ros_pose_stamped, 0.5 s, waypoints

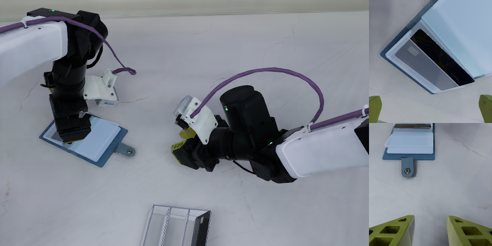R 317 -7 58, 40 74 -54, 88 -48 1, 32. L 391 231 59, 6 29 -95, -93 -33 -16, 95. Camera -98 -5 710, 58 -2 -82, -3 -100 0
right_pose: {position: {x: 0.3171, y: -0.0075, z: 0.0579}, orientation: {x: -0.754, y: -0.451, z: -0.411, w: 0.242}}
right_gripper: {position: 0.0315}
left_pose: {position: {x: 0.3911, y: 0.2305, z: 0.0589}, orientation: {x: -0.813, y: 0.562, z: 0.058, w: 0.140}}
left_gripper: {position: 0.0946}

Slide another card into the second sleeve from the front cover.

right_pose: {position: {x: 0.3170, y: -0.0075, z: 0.0580}, orientation: {x: -0.754, y: -0.451, z: -0.411, w: 0.242}}
right_gripper: {position: 0.0319}
left_pose: {position: {x: 0.3935, y: 0.2291, z: 0.0533}, orientation: {x: -0.920, y: 0.388, z: -0.016, w: 0.046}}
left_gripper: {position: 0.0954}
